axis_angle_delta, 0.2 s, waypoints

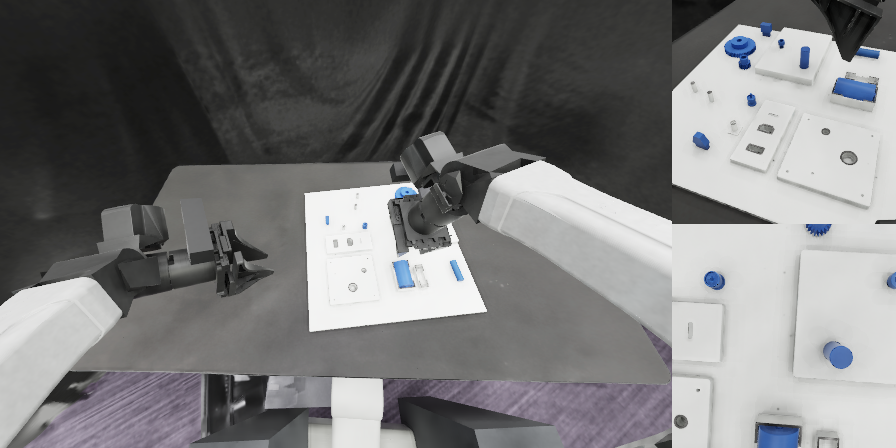R 367 -111 100, 29 8 -95, 9 -99 -6, 47. L 344 182 130, 37 -82 -43, -91 -41 0, 35. Camera 157 37 547, 54 1 -84, -4 -100 -4

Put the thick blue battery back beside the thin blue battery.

right position: -1.5 0.6 -3.8; rotation: -0.28 0.93 -0.25 9.3; gripper: 4.7
left position: 0.0 0.0 0.0; rotation: 0.25 -0.97 -0.06 0.1; gripper: 3.6
